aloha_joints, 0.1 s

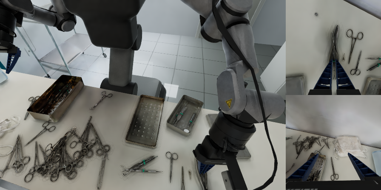R joints 18 -22 -32 -143 124 -71 69, 338 -313 231, 78 21 -59, 28 -96 3, 101. L joints -33 64 -42 -53 -87 -49 -91, 414 480 21, 30 -9 -95, 29 -94 18, 9. Camera 620 328 536, -69 -18 -71, -25 97 0
[-0.582, 1.110, -0.726, -0.932, -1.524, -0.856, -1.597, 0.09, 0.320, -0.376, -0.566, -2.496, 2.165, -1.245, 1.211, 1.00]

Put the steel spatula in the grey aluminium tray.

[-0.583, 1.106, -0.732, -0.927, -1.536, -0.849, -1.610, 0.00, 0.320, -0.376, -0.566, -2.496, 2.165, -1.245, 1.211, 1.00]
